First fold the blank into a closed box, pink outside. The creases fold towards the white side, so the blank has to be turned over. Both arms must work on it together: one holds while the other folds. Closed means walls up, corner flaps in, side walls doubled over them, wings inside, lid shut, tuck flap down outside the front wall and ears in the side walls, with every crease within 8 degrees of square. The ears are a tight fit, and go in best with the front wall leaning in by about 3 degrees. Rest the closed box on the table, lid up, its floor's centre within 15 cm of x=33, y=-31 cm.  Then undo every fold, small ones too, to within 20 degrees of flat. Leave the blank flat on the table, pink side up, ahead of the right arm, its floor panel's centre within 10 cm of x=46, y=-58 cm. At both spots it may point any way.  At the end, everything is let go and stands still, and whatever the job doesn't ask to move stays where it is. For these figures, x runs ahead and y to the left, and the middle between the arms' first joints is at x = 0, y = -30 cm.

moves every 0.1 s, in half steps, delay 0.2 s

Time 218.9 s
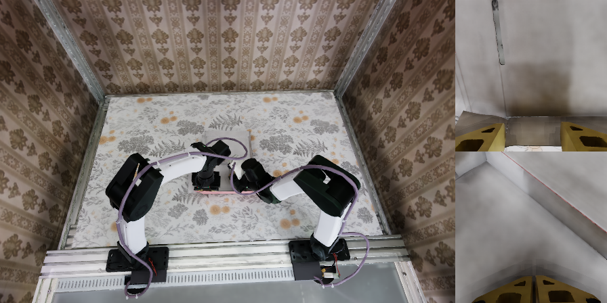C560 R506736358445564553570500572000 L482730342500600499600500498031

R525538477484500485500 L452424557496504502500
R525538477484500485500 L461448531494506505500
R525538477484500485500 L472472507491508506500
R525538477484500485500 L482492491490508507500
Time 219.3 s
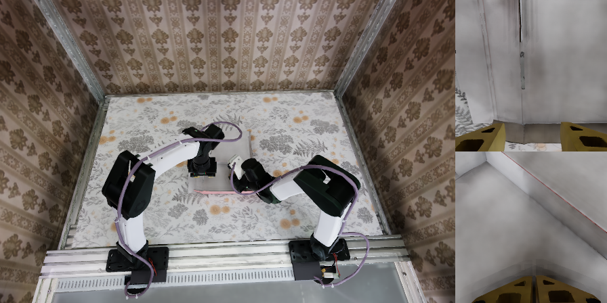C560 R506736358445564553570500572000 L478720352503600502600497500031

R524538475484500485500 L486496492491506506500
R524538475484500485500 L492496497495504504500
R525538477484500485500 L494496501495504504500
R527538478484500485500 L497496500
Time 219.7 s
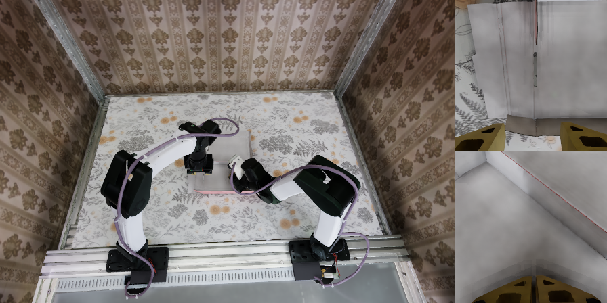C560 R506736358445564553570500572000 L476719352501600500600499499031

R525538477484500485500
R524538475484500485500 L497508498
R524538475484500485500 L497510498
R525538477484500485500 L498510499
